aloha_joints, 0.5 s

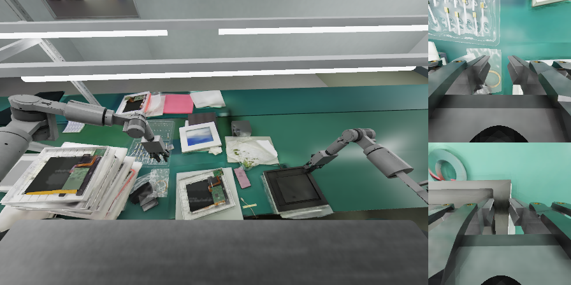R joints 110 -44 -99 -63 56 85 -4, 521 -610 56, -1 3 -100, 13 -99 -3, 25. L joints 16 51 12 -96 -77 62 -83, 547 322 148, -1 0 -100, 8 -100 0, 31. Torso joints 15. Base. Camera 106 -1 889, 61 1 -79, 0 -100 -1
[0.280, 0.896, 0.205, -1.672, -1.337, 1.080, -1.446, 0.42, 1.922, -0.774, -1.728, -1.102, 0.983, 1.480, -0.064, 0.34, 0.015, 0.000, 0.000, 0.000]

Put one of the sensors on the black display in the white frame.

[0.280, 0.896, 0.205, -1.672, -1.337, 1.080, -1.446, 0.41, 1.920, -0.776, -1.728, -1.101, 0.982, 1.479, -0.065, 0.57, 0.015, 0.000, 0.000, 0.000]
